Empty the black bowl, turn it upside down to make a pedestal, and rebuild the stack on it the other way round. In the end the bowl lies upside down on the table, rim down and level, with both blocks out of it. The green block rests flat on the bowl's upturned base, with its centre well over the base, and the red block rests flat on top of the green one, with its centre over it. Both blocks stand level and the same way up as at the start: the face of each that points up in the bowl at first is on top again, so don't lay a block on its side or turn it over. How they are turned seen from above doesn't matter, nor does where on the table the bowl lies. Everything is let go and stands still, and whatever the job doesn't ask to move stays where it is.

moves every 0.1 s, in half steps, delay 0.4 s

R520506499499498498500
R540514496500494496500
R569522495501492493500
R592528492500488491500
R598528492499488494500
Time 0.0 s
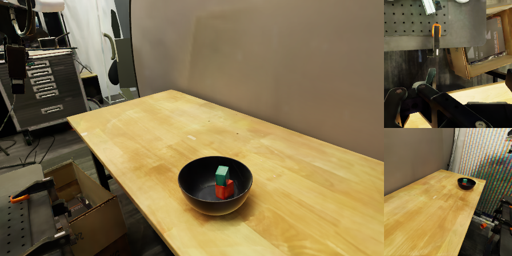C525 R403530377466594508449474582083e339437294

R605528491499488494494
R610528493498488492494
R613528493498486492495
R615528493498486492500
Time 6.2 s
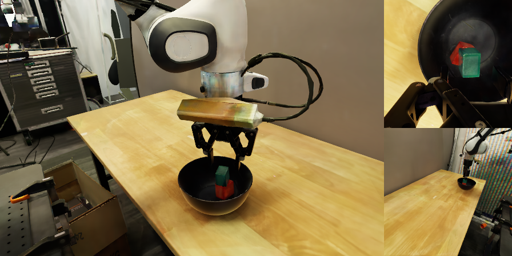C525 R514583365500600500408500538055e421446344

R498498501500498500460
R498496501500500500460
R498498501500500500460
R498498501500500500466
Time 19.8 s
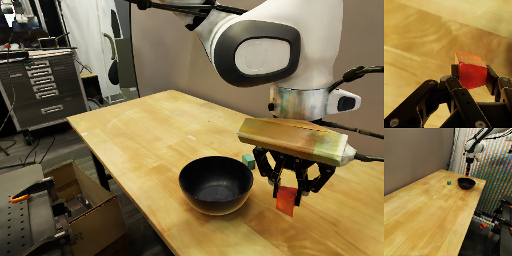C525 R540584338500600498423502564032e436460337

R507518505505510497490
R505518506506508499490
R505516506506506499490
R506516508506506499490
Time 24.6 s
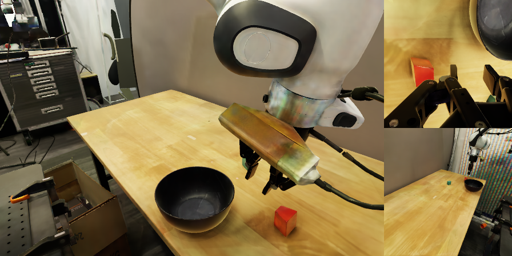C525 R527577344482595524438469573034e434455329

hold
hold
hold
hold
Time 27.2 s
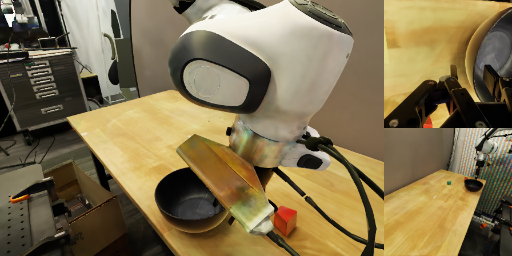C525 R509586334477594525441466573034e430450326

R504534512501498493500
R504534512499498494500
R504532512499496494500
R505532511499496494500
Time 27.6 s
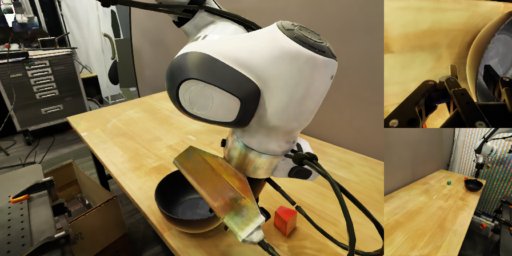C525 R508590335477594525441466573034e431451327

R505528511499498494500
R506524508499498494500
R507518505501498493500
R507514505501498493500
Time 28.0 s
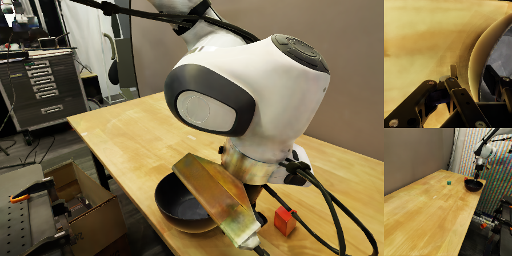C525 R507593336477594525441466573034e432453327

R507512505501498493500
R507510505499496494500
R507510505499496494500
R506510504
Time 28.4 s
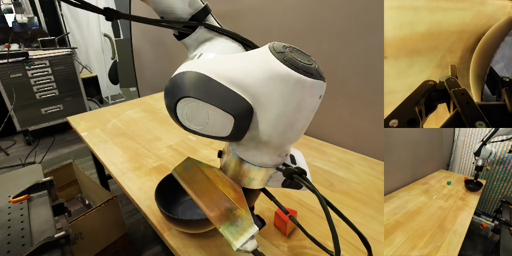C525 R507595337477594525441466573034e433453328

R504508503
R502504499
R502502499
hold
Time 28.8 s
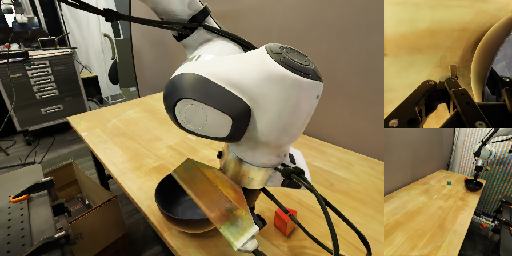C525 R508595337479595525439467573034e433453328

hold
hold
R500498500500500500465
R500500500500500500465
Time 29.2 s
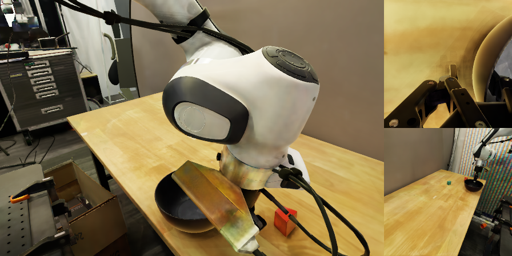C525 R508596337479595524439468572034e433454328

R500500500500500500468
R500500500500500500477
R500500500500500500486
R502500499500500500493
R499488498500500500493
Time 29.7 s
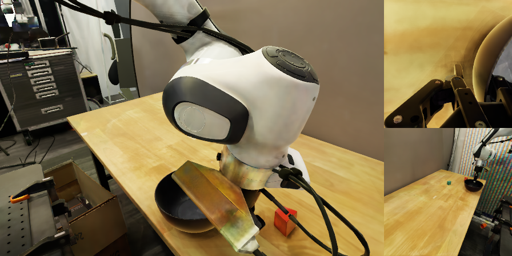C525 R508596337479595524439468572014e433454328

R499476498500500500493
R500462500497500499493
R500450500496500496493
R499434503486502489493
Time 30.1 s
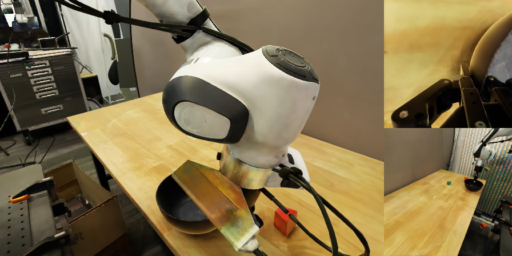C525 R508596337480595525439468572007e433453328

R495424503476502483493
R489420505463502476493
R482418509459502471493
R479422512455502468493
R476424510455504467493
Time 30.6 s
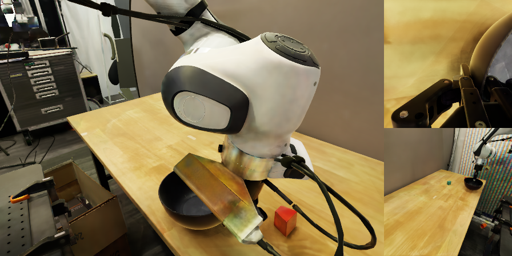C525 R511590337486597520436476573007e428449330

R478430506456504466493
R480432505457506463493
R482436504459506462493
R485440505460506464493
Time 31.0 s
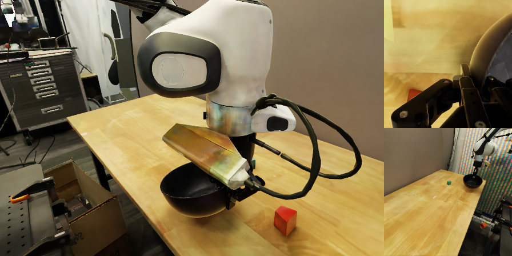C525 R512582339500600500434500575007e420443335

R486444507462504463493
R490444507462504463493
R495446507461504461493
R496444506461506461493
